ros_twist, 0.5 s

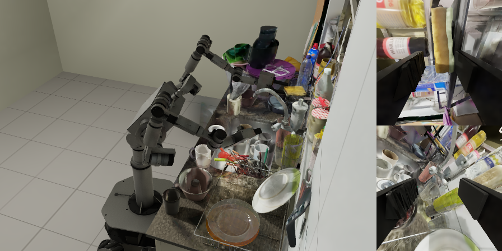R 724 -235 263, 59 77 -25, 65 -27 71, 65. L 884 261 274, 99 -7 -9, -9 2 -100, 46. Base. Head -2 42. Camera 683 -1623 1236, -17 81 -56, 98 20 0

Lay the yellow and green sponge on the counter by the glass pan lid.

right_twist: {linear: {x: 0.000, y: 0.000, z: 0.000}, angular: {x: 0.00, y: 0.00, z: 0.00}}
right_gripper: {position: 0.064}
left_twist: {linear: {x: 0.016, y: -0.001, z: -0.005}, angular: {x: 0.00, y: 0.01, z: 0.00}}
left_gripper: {position: 0.008}
cmd_vel: {linear: {x: 0.000, y: 0.000}, angular: {z: 0.000}}
head: {pan: 0.00, tilt: 0.00}
